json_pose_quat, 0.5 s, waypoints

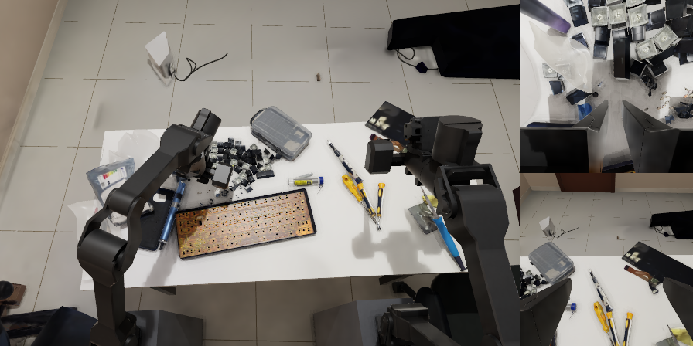R 351 -304 283, 78 1 -62, 1 -100 -1, 86. L 400 152 51, 16 9 -98, -28 -95 -14, 12. Camera 13 4 900, 41 -2 -91, -4 -100 1
{"right": {"position": [0.351, -0.304, 0.283], "rotation": [0.006, -0.900, 0.000, -0.435], "gripper": 0.086}, "left": {"position": [0.400, 0.152, 0.051], "rotation": [0.058, -0.984, 0.148, -0.074], "gripper": 0.012}}

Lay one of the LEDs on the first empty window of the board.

{"right": {"rotation": [0.007, -0.900, 0.000, -0.436]}, "left": {"position": [0.377, 0.136, 0.034], "rotation": [0.030, -0.902, 0.431, -0.017], "gripper": 0.013}}
